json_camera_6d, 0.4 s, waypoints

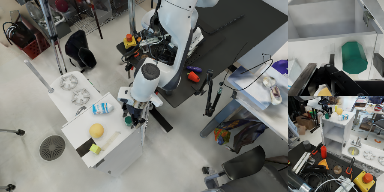R -72 121 891, -27 61 75, 60 71 -36, 67. Camera 1535, 0 -45 -89
{"arm": {"position": [-0.072, 0.121, 0.891], "rotation": [0.753, -0.348, 0.559, 0.599, 0.715, -0.361], "gripper": 0.067}}

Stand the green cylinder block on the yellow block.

{"arm": {"position": [-0.071, 0.120, 0.891], "rotation": [0.753, -0.353, 0.555, 0.599, 0.717, -0.356], "gripper": 0.022}}
